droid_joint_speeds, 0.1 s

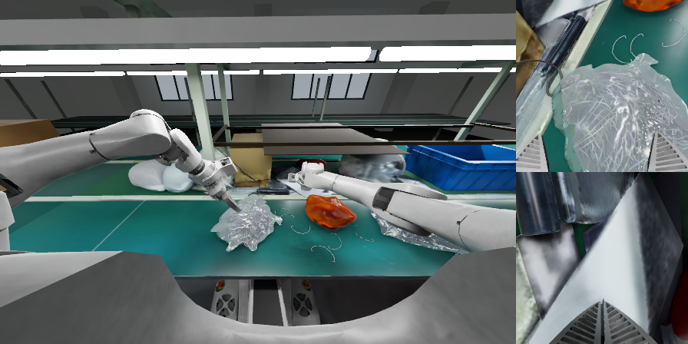R joints -32 -32 -67 -76 -23 -53 37, 519 -262 36, 67 -17 -73, 71 -17 69, 0. L joints 22 72 57 -137 -60 70 -16, 250 130 168, 40 -34 -85, -88 -41 -25, 119. Base. Camera -245 25 580, 87 0 -49, 0 -100 -1

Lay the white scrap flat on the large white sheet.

[-0.02, 0.03, 0.00, 0.06, 0.01, 0.03, -0.04, 1.00, 0.00, 0.00, 0.00, 0.00, 0.00, 0.00, 0.00, 0.01, 0.000, 0.000, 0.00]
